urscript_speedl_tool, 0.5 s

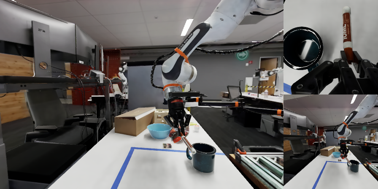R 176 234 604, 8 89 -45, -98 -2 -22, 18. Camera 393, 0 9 100, 100 1 0

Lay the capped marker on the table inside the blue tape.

speedl(in_tool([-0.018, 0.076, 0.086, -0.01, 0.23, 0.01]), a=5)
rq_move(254)
